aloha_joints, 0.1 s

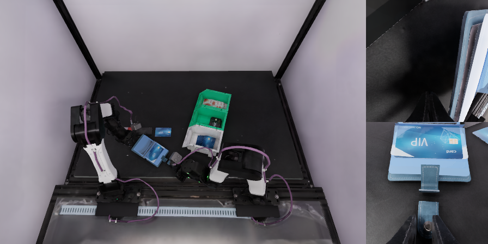R joints 75 111 26 53 12 8, 142 70 17, 43 74 -52, 87 -50 0, 13. L joints 11 116 64 -66 28 49, 239 270 19, -32 -54 -78, -40 -67 63, 0. Camera -182 -3 965, 51 3 -86, 2 -100 -2
[0.199, 2.030, 1.117, -1.156, 0.485, 0.857, 0.00, 1.305, 1.936, 0.460, 0.918, 0.213, 0.141, 0.15]

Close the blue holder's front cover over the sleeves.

[0.149, 1.929, 1.075, -1.227, 0.541, 0.816, 0.00, 1.311, 1.940, 0.466, 0.897, 0.227, 0.148, 0.16]
